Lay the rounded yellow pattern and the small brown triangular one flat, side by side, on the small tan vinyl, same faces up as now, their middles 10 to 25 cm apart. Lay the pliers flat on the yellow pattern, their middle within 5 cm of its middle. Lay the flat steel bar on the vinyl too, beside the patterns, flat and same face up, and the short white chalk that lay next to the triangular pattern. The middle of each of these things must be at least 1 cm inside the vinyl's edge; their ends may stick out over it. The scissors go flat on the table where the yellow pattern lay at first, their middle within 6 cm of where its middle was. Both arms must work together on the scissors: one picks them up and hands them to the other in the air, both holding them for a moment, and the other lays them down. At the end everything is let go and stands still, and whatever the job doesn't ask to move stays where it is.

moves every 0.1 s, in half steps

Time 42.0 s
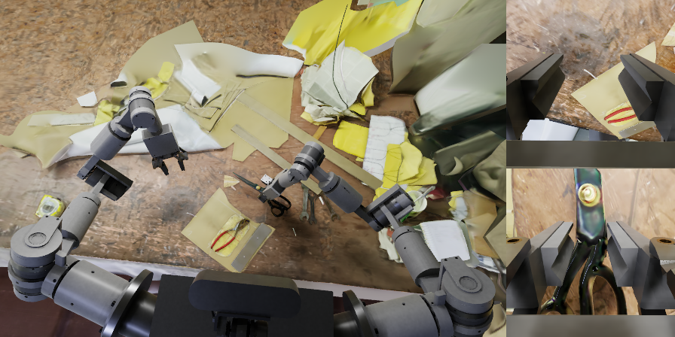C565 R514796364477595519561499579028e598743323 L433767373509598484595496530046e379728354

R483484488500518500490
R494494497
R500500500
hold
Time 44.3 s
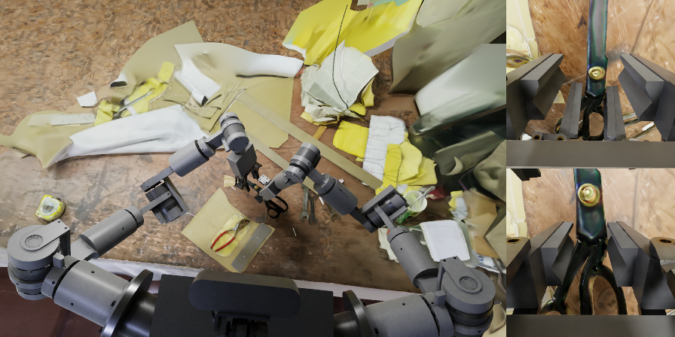C565 R511792362479595521568499574028e593743322 L502786368520597485560500580046e427730343

R498490498e485506491 Le482486520
R498490498e483508488
R500492496
R498492498
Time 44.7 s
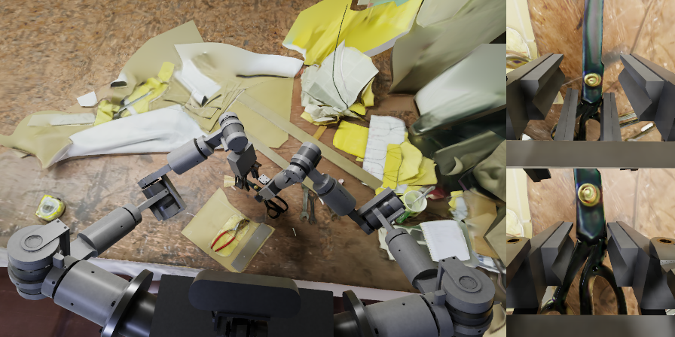C565 R511790361478595521568500573028e591743321 L502786369520597485560500580046e425728345

R498492500 Le482486520
R500494500 Le482484520
R500494500e489506491
R500494498e485508487
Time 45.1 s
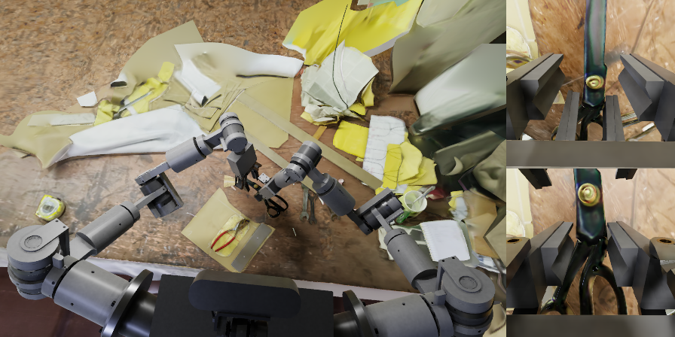C565 R511788362478595521568500573028e589743320 L502786369520597485560500580046e424727347

R498496496
R498496500
R500496500 Le486484517
R500496500 Le484484518
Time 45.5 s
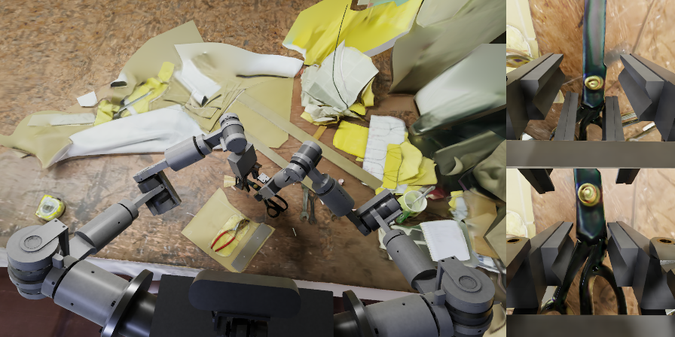C565 R511788361478595521568500573028e588744320 L502786368520597485560500580046e423726348

R500494500
R500494500e489504491
R500496498e487506489
R500496498
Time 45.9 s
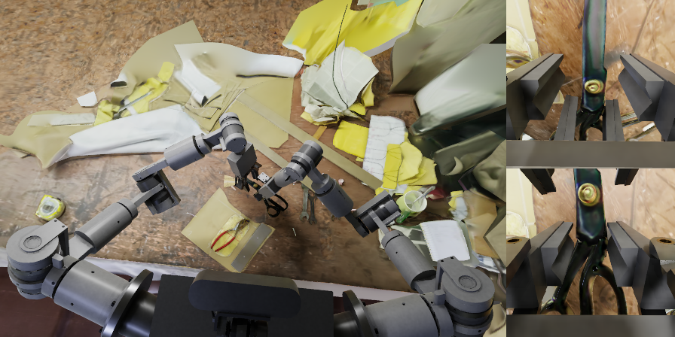C565 R511786361478595521568500573028e587744319 L502786368520597485560500580046e422725349

R500496500 Le489486513
Le489486515
hold
R500498500
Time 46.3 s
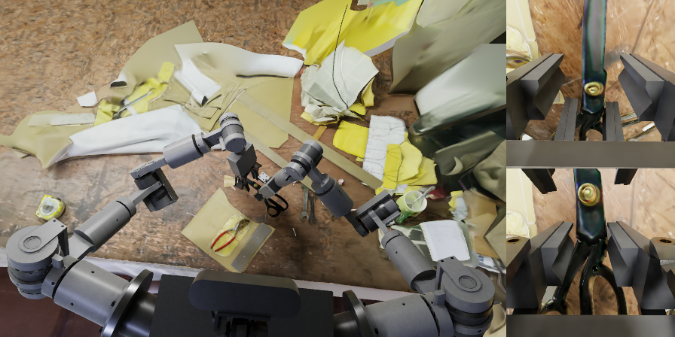C565 R511786361478595521568500573028e587744319 L502786369520597485560500580046e421724350

L500500498500500500490
L500500498500500500490
Re491504493 L500500500500498500480
Re491504493 L500500500500498500480e495490509
